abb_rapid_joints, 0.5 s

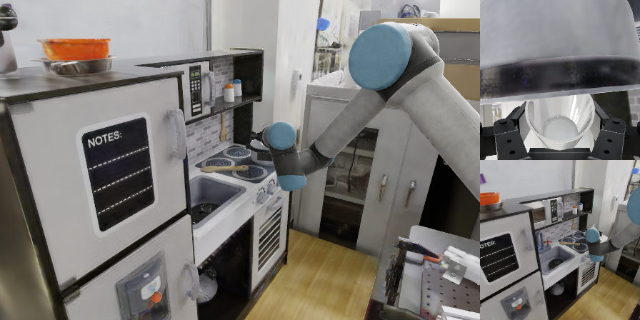R joints -194 -40 95 -210 -126 -159, 747 -203 78, 56 -75 -34, 82 57 10, 48. Camera 232 745 440, 51 -77 -39, -83 -56 0
MoveAbsJ [-194.2,-39.9,94.7,-209.6,-126.4,-158.7], vmax, fine, tool0;
g_MoveTo 47.9;

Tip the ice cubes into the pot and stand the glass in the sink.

MoveAbsJ [-193.8,-49.7,98.1,-188.9,-122.6,-141.5], vmax, fine, tool0;
g_MoveTo 7.9;
